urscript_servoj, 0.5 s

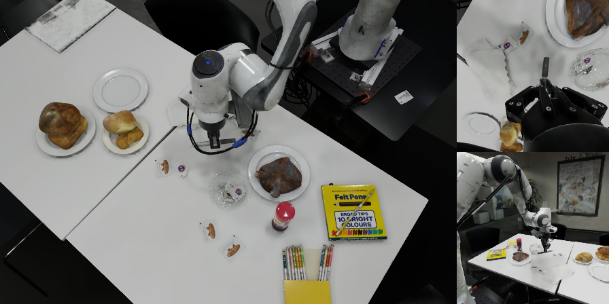R joints -8 35 1 -109 -1 144 30, 625 -70 87, 0 0 -100, 60 80 0, 14. Camera 960 333 1037, -32 -33 -89, -72 70 0
servoj([-0.1342, 0.6127, 0.0229, -1.8974, -0.0215, 2.5123, 0.5242])
rq_move(216)

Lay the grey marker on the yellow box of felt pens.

servoj([-0.1313, 0.6147, 0.0213, -1.8976, -0.0222, 2.5128, 0.5270])
rq_move(255)
